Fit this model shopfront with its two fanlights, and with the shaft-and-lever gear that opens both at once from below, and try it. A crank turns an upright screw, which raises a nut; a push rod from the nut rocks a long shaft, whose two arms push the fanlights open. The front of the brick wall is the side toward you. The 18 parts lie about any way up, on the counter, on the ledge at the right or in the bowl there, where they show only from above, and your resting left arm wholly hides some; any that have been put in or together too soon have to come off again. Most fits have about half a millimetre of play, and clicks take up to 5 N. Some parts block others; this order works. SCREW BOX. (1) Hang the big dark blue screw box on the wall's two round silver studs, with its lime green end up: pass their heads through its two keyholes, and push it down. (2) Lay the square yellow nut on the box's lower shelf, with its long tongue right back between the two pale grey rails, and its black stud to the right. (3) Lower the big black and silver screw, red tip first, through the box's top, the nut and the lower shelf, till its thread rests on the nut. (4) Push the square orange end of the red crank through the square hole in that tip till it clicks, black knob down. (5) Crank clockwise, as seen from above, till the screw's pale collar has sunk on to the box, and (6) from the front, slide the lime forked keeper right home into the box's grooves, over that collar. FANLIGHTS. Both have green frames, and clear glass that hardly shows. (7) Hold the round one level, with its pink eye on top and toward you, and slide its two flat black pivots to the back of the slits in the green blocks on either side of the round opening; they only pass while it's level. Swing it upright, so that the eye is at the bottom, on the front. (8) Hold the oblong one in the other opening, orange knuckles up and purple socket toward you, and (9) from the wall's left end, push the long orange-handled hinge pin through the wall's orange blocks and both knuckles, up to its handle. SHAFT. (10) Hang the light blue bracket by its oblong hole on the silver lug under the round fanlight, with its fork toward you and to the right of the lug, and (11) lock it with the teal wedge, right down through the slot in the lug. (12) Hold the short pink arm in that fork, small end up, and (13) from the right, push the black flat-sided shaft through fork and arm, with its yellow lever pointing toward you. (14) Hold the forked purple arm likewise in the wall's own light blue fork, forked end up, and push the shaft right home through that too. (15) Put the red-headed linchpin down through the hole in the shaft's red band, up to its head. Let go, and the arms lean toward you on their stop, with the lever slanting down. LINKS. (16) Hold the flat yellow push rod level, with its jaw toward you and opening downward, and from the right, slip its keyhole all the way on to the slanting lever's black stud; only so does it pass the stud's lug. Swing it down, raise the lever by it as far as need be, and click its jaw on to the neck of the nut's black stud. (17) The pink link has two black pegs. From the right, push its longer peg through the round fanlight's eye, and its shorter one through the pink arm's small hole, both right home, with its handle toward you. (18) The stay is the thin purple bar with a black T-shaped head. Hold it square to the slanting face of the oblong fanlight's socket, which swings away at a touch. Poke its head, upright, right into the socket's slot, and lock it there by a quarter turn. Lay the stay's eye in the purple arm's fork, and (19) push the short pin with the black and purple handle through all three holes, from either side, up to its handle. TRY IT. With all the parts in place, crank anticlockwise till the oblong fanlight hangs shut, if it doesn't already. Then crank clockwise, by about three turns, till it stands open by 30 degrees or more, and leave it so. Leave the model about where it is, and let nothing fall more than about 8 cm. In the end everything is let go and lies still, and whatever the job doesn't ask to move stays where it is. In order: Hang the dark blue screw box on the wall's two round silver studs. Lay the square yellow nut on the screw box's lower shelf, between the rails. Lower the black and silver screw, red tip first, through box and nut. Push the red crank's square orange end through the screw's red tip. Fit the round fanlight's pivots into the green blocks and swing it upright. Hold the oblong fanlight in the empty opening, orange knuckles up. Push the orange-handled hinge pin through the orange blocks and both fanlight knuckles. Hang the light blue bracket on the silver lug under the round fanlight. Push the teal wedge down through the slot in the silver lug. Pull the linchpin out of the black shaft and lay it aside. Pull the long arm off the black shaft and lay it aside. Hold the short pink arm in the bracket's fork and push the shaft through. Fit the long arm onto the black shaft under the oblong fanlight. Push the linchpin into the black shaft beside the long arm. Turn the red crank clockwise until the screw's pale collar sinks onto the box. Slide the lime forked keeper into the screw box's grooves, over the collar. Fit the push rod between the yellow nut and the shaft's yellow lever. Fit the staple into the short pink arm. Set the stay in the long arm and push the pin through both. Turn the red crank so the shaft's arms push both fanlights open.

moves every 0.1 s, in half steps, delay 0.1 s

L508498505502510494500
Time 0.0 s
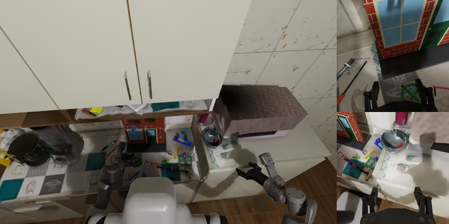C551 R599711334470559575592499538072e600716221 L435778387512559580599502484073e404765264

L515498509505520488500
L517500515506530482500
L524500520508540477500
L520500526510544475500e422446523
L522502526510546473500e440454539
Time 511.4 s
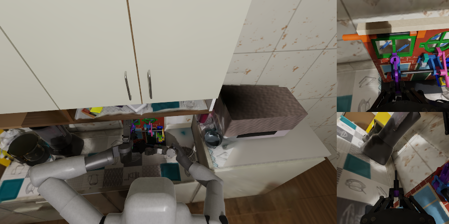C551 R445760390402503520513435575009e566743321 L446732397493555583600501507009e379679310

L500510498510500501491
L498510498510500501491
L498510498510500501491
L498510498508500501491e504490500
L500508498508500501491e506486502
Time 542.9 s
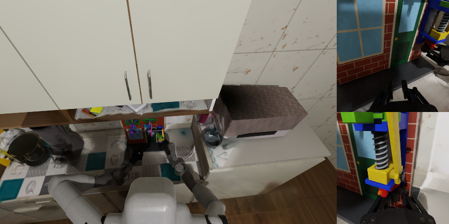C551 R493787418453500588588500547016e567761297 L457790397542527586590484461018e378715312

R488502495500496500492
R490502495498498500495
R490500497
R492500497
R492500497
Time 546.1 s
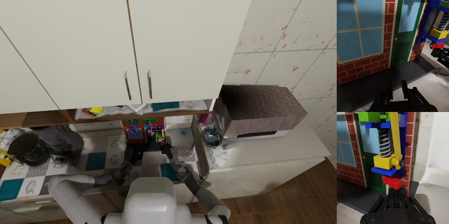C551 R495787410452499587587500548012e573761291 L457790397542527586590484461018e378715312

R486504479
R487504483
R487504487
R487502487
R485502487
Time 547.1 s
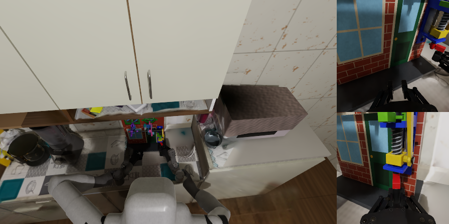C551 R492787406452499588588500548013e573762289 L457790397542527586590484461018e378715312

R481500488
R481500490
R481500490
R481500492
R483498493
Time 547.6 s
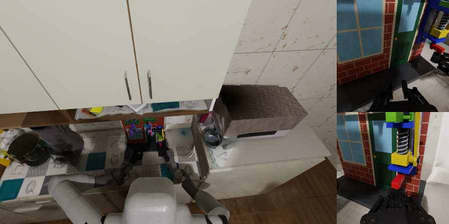C551 R490787405452499588588500548013e572762289 L457790397542527586590484461018e378715312

R482498494
R482500494502498500490
R484500497
R488500495
R490498495
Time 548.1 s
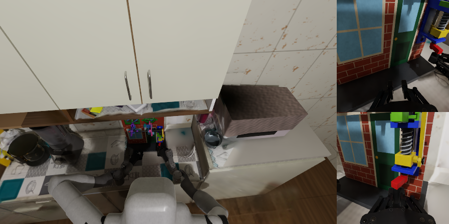C551 R488787405452499588588500548012e570762290 L457790397542527586590484461018e378715312

R490500495
R490500495
R492498495
R492498495
R492500495
R494500496
R494500496
R494500496
R494498496
R494498496
R494500496
R494500496
R494498496
R494498496
R494500496
R490500499
R486500503
R483500507
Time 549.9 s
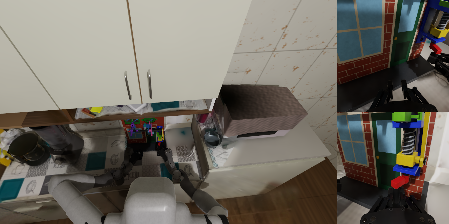C551 R487787405452499588588500548012e570763290 L457790397542527586590484461018e378715312

R485500509
R487500511
R489500513
R491500515
R494500518
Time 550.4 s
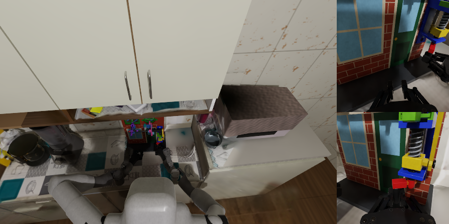C551 R484787408451498587587500549012e567763293 L457790397542527586590484461018e378715312

R496500518
R498500520
R504500520500502500490
R508498523
R512498525498504500504
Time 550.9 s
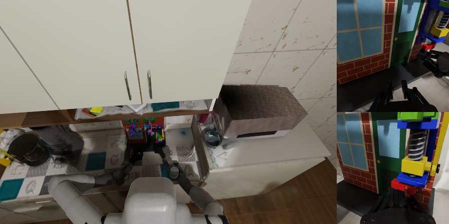C551 R483787412451498587587500549012e564762296 L457790397542527586590484461018e378715312

R516498525
R518498522
R518498520
R520500520500504500506
R521500518
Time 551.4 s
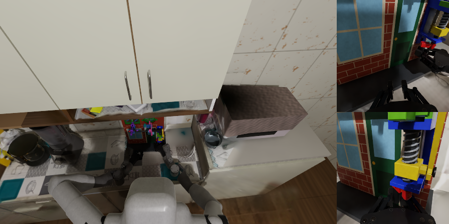C551 R484787415451499587587499549012e564761298 L457790397542527586590484461018e378715312

R521500516
R521500516
R523500516
R525502516
R527502516
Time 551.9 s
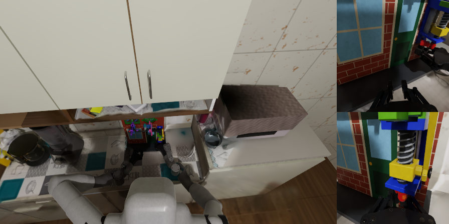C551 R485787416450499587587500550013e564761298 L457790397542527586590484461018e378715312

R529502516500506498500
R529502514500506498500
R529504514
R529504514
R533504515498506500500
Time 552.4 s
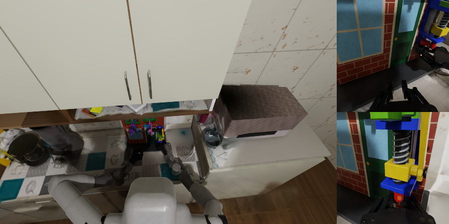C551 R486787417450499587587499550013e564761299 L457790397542527586590484461018e378715312

R535504513498506500500
R537504513498508500500
R539504513498508500490
R537504509498506500490
R526504506
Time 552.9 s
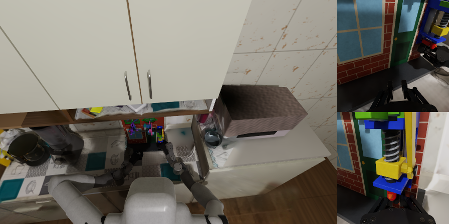C551 R490788418451499587587499549012e566760298 L457790397542527586590484461018e378715312

R520504506
R516504505
R516504505
R516504505
R516504505
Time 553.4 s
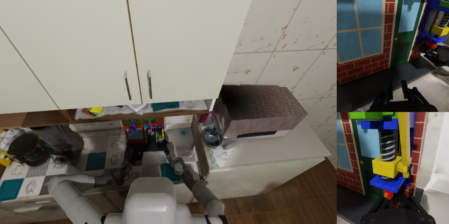C551 R490788418451499587587499549012e566760298 L457790397542527586590484461018e378715312

R514504505
R512504505
R510504505
R510502505
R510502505
R508502505
R508502505
R508502505
R508502505
R508502505
R508502505
R508502505
R514502501
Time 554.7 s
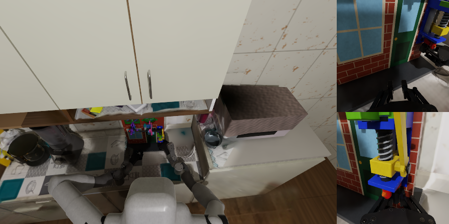C551 R491788418451499587587499549012e567760298 L457790397542527586590484461018e378715312

R520504500
R520502496
R519502494
R515502489
R513502487
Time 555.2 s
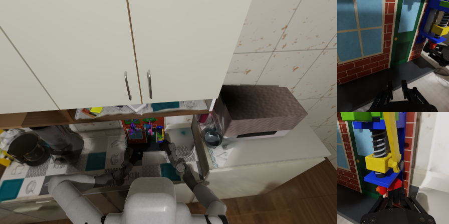C551 R494787416452499588588499548012e569760296 L457790397542527586590484461018e378715312

R509504487
R505504484
R504504482
R502504480
R496504480
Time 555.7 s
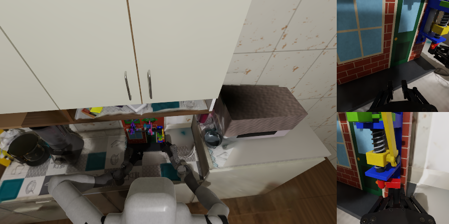C551 R496787413453499588588500547012e572761293 L457790397542527586590484461018e378715312

R492504477
R488504477500496500490
R482506474
R480506476498496500505
R480506478
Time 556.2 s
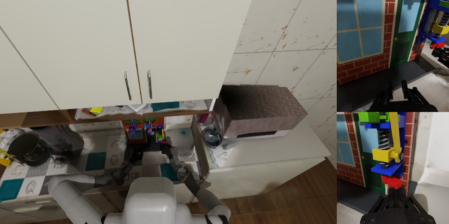C551 R496787410453499588588500547012e573761291 L457790397542527586590484461018e378715312

R479504482
R479504482
R477504482
R475504482
R473504482500494502500
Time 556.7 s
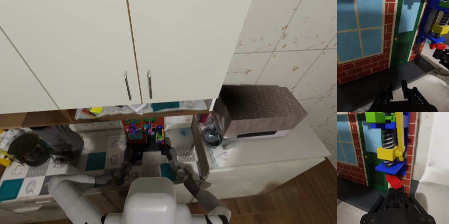C551 R495787408453500588588500547012e574761290 L457790397542527586590484461018e378715312

R471502482
R471502484
R471502484
R469502483
R467500483
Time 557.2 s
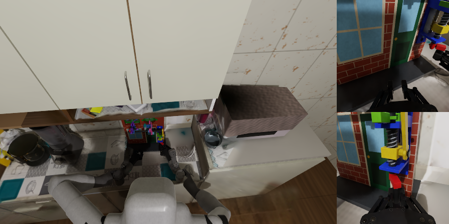C551 R493787406453499588588500547012e573762289 L457790397542527586590484461018e378715312

R469500487
R471498488
R471498490
R473498492
R473496492
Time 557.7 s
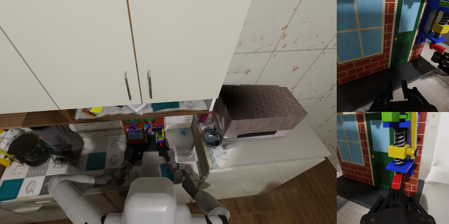C551 R491788405453500588588501547012e572762289 L457790397542527586590484461018e378715312

R476498494
R476498496502498500490
R478498496
R482498496
R484496497
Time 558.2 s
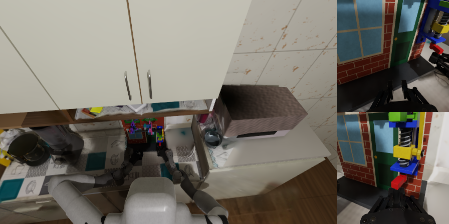C551 R489788405453499588588500547012e571763290 L457790397542527586590484461018e378715312

R486496497
R486498495
R486498495
R488498497
R490498497
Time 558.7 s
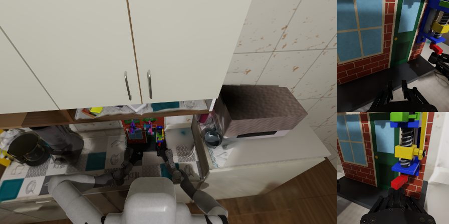C551 R488788405453499588588500547012e570763290 L457790397542527586590484461018e378715312

R492498495
R494498496
R494498498
R494498498
R496498498
R496498498
R496498498
R496498498
R496498498
R496498498
R496498498
R490498501
R486498505
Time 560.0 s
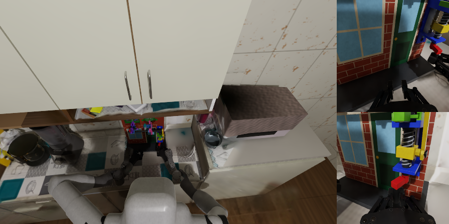C551 R487788406452499588588500548012e570763290 L457790397542527586590484461018e378715312

R483500507
R487500509
R489500511
R491500513
R493500515
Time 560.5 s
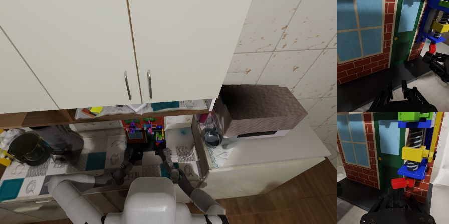C551 R484787408452499588588500548012e567763292 L457790397542527586590484461018e378715312

R494500518
R498500520
R500500520
R506500523
R510498523
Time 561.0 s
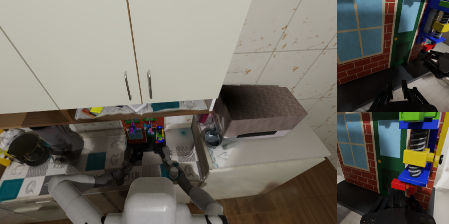C551 R483787411451499587587500549012e564762295 L457790397542527586590484461018e378715312

R514498525500504498504
R520498528
R520498524500504500505
R522498522
R522500520
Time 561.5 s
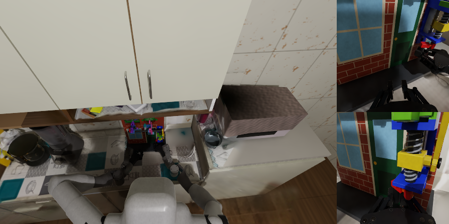C551 R483787415450499587587500550012e563761298 L457790397542527586590484461018e378715312

R524500520
R525500518
R527502518500506500500
R527502518
R529502518498506500500
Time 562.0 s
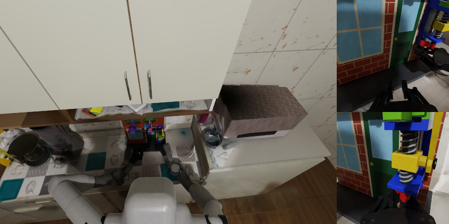C551 R484787416450498587587499550012e563761298 L457790397542527586590484461018e378715312

R531502517498506500500
R531502517
R531504515
R533504515500506498500
R533504515500506498500
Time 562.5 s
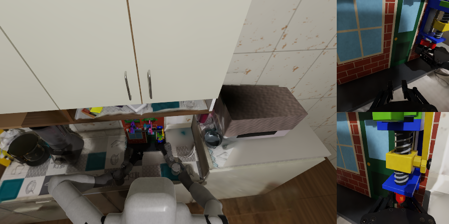C551 R486787417450499587587499550012e564761299 L457790397542527586590484461018e378715312

R537504515498506500500
R539504515498506500500
R537504515500508500500
R531502509500506500490
R532502507
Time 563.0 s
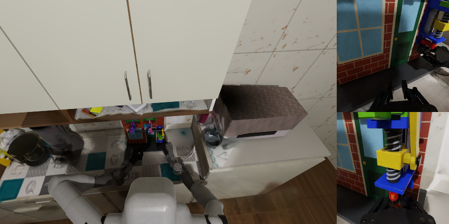C551 R488788418451499587587499549012e565761299 L457790397542527586590484461018e378715312

R528502506
R521502508
R517502507
R518502506
R518502506
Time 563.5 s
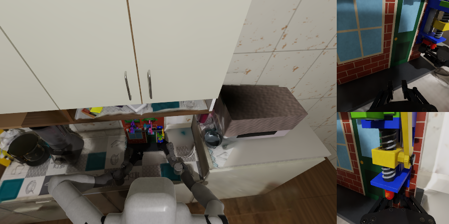C551 R490788418451499587587499549012e566760298 L457790397542527586590484461018e378715312

R517502507
R516502505
R512502505
R510502505
R508502505
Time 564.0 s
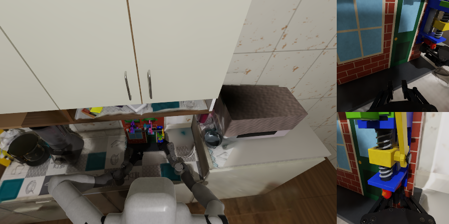C551 R491788418452499587587499548012e566760298 L457790397542527586590484461018e378715312

R508502505
R508502505
R506502504
R506502504
R506502504
R506502502
R506502502
R506502504
R506502504
R514502501
R520502498
R521502494
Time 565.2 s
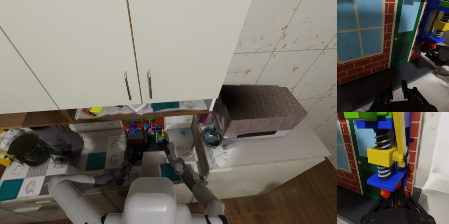C551 R492788418452499588588499548012e567760297 L457790397542527586590484461018e378715312

R517502491
R513502489
R511504487
R507504485
R506504482
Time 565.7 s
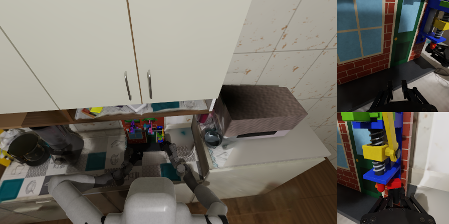C551 R496787415453499588588500547012e570761295 L457790397542527586590484461018e378715312

R502504480
R500504480
R494504477
R490506475498496500490
R484506475498496500504
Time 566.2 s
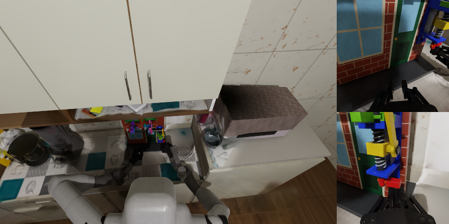C551 R497787411453499588588500547012e573761292 L457790397542527586590484461018e378715312

R478506474
R478506476500494500505
R476506478498494500500
R476506478
R474504478500494500500
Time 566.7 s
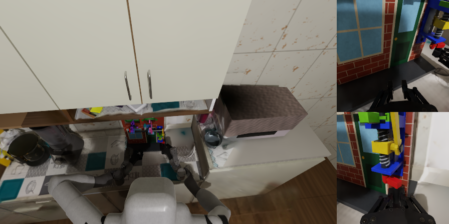C551 R496787409454499589589500546012e573761290 L457790397542527586590484461018e378715312

R472504478500494500500
R472504480500494500500
R470504479500494500500
R468504479500494500500
R466502479498492500500
